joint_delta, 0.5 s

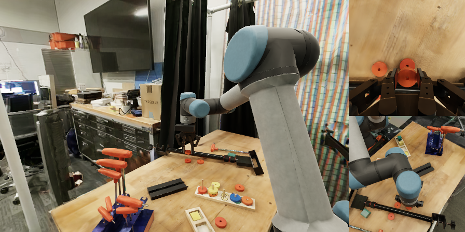R joints -208 -63 92 -118 -90 -145, 622 -179 70, 0 0 -100, 89 46 0, 33. Camera 84 462 465, 68 -69 -24, -71 -70 -2

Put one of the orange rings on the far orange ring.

R502514524462500501467
